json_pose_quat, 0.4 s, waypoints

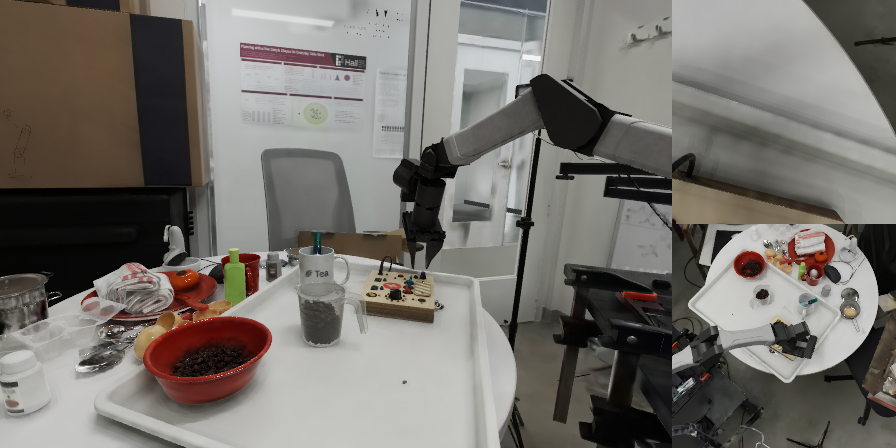R 477 -309 73, 18 -37 -91, -93 -37 -3, 30. Camera 354 480 313, 39 -90 -19, -92 -40 2
{"arm": {"position": [0.477, -0.309, 0.073], "rotation": [0.105, 0.807, -0.551, 0.182], "gripper": 0.030}}

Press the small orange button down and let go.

{"arm": {"position": [0.527, -0.314, 0.103], "rotation": [0.117, 0.861, -0.409, 0.279], "gripper": 0.029}}
